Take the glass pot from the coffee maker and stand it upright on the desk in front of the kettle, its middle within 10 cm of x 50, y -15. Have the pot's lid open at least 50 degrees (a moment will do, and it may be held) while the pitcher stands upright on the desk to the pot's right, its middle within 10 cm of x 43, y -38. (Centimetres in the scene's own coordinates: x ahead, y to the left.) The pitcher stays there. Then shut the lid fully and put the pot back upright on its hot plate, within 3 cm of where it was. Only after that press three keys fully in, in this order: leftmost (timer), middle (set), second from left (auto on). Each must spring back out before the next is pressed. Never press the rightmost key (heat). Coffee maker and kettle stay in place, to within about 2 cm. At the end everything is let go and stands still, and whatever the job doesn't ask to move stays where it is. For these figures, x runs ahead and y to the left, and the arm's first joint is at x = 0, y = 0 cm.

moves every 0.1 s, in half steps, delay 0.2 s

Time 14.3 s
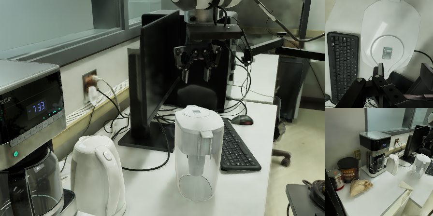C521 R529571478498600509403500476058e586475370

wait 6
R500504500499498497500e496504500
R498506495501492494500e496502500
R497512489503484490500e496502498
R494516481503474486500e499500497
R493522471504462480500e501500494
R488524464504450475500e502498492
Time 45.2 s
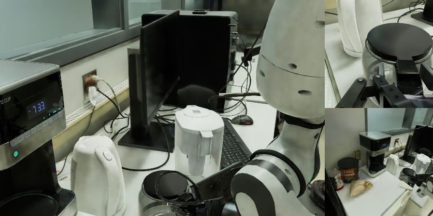C521 R515628415439534572576500564057e572491346

R502498501500502500460
R502498501500502500460
R502498501500502500460
R502498501500502500465
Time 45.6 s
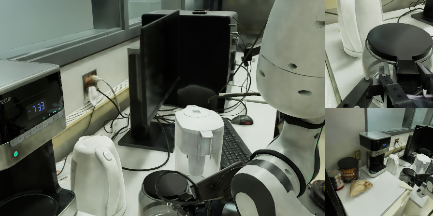C521 R515628415439534572576500564034e572491346

R503498499500502500469
R503498499500502500469
R503498499500502500469
hold
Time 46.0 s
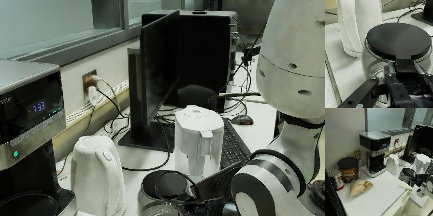C521 R515628415439534572577500564031e572491346

hold
hold
hold
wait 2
R499496497
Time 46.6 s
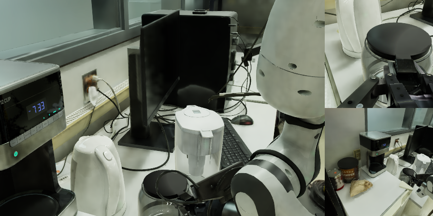C521 R516628415440534572577501564031e572491346

R499494497
R499484497
R498476499
R499458497
R498440499
R500414500
R501396498
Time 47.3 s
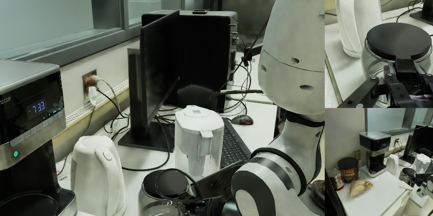C521 R515626414440535572577501563031e575488347

R503374495
R507358492503502499490
R504346475501504498490
R501342460500506500490
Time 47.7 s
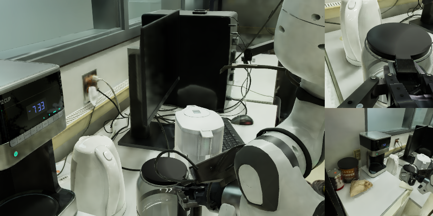C521 R515613414441534573578500563031e586478352

R489360428500506500490
R480378403500506500490
R473406399502506501490
R467426402506504501490
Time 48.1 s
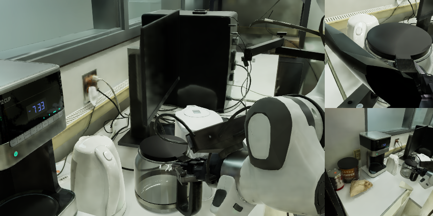C521 R514594406445536575581501559031e603467360

R461440413508504502490
R445448425510504503490
R432452429512502504490
R424454431512500504490
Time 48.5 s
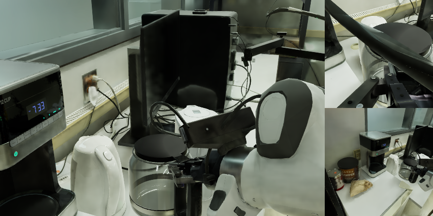C521 R511588390447539576583502556031e610464361

R412462436512498502490
R404470439512496502490
R397476442514494503490
R391482445512490502490
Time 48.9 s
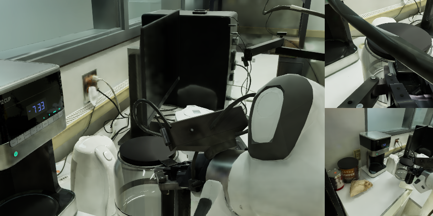C521 R503583380447539575582502557031e608465357

R392490451512490502490
R400494457511490501490
R414498465508492502490
R425498471508492502490
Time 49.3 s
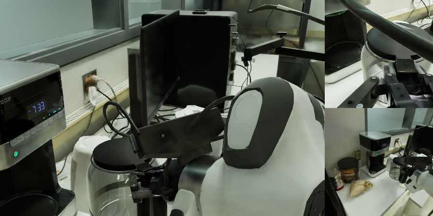C521 R492581373444537574580502560031e604467352

R434498475508492502490
R439496478508492502490
R444496481506494501490
R448496483506494501490
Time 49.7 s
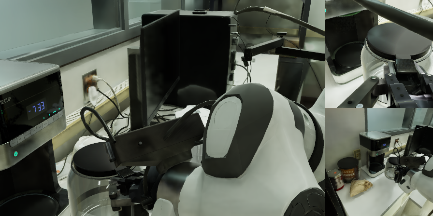C521 R486581369442537573579502562031e600469349

R451494485506494501490
R453496486507494499490
R455496487507494499490
R458496489506496501490
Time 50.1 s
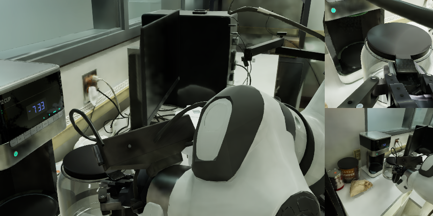C521 R483581367441537572578502563031e598470347

R463496493506496501490
R466498495506496501490
R470498497506498501490
R471498498506498501490
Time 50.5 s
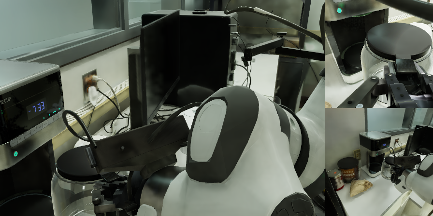C521 R481581366440537571577502564031e598471347

R472496496506498501490
R474496497506498501490
R481498497506498501490
R489498499
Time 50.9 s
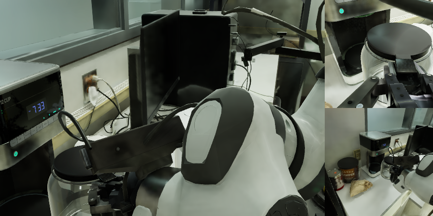C521 R479581366440536571577501564031e596472346

R496498500
R502496501
R504494502
R503492504
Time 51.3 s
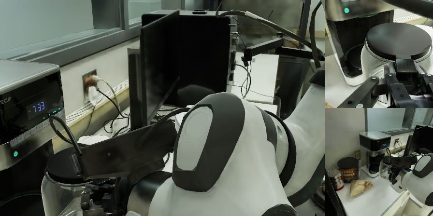C521 R477582365440535572576500565031e595473345

R503492504
R504494502
R504496500
R504496500
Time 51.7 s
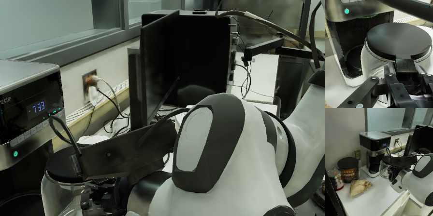C521 R477581366439534572576500565031e595473345

R504498500
R504498500
R504498500
R479498509
R454500518
R427500526498500499490
R402506529
R409514521
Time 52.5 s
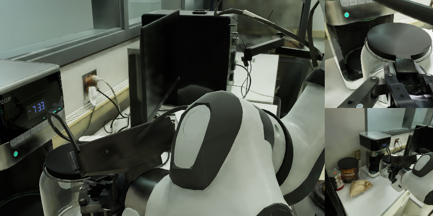C521 R474579368439533572577500564031e593474345

R404522518
R400524516
R390522518500498496490
R382520520
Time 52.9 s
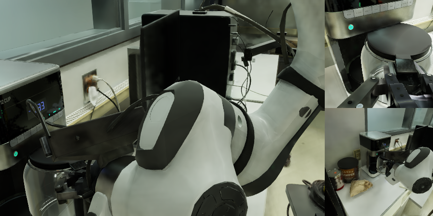C521 R464579372440534572577500564031e588477345

R388520519
R396522516
R411524509
R423524504
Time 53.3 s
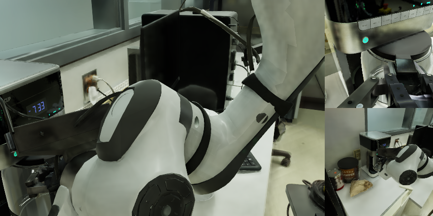C521 R451579376440533573577499564031e581482344

R430524499
R435522499
R441522495
R447522496
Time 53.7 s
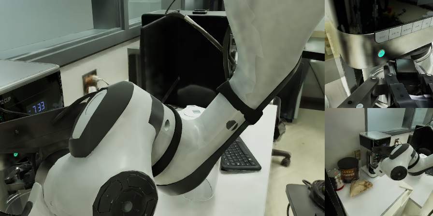C521 R444580378440533573577499564031e576487344

R458522493
R468524492
R474524488
R479524489
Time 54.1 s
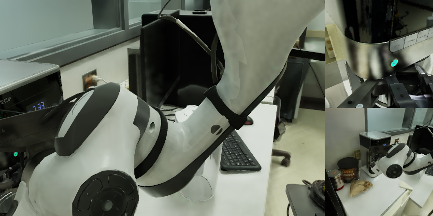C521 R440580379440533573577499564031e574490344

R485526490
R491530491495498497490
R491528491495498497532
R491528491495498497532
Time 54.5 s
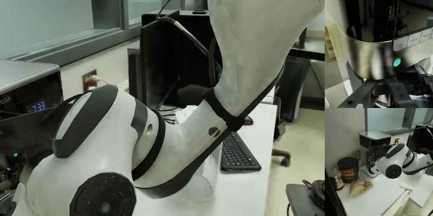C521 R440580379440533573577499564031e573490344

R491524491495498497532
R493528492495498497525
R495530493496498495515
R495530493495498497506
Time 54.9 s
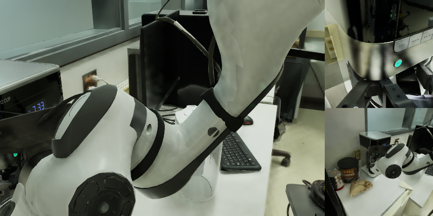C521 R439580379440533573577499564057e573490344

R495528493
R496524495
R496516498
R496506498
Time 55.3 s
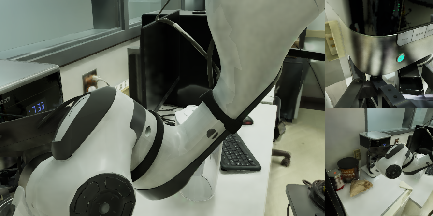C521 R439583378440535572576499565063e573491343

R499500497
R501496498
R503496499
R517490486
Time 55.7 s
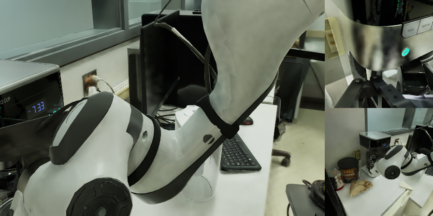C521 R438584378440535572576500564063e572492343

R530484473
R550474454
R571464445
R569466460
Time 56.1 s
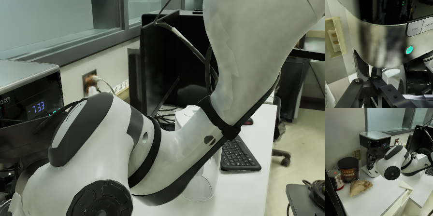C521 R438584374439535571576500566063e573491342

R579460459
R584458459
R574466472
R578448483495498493500
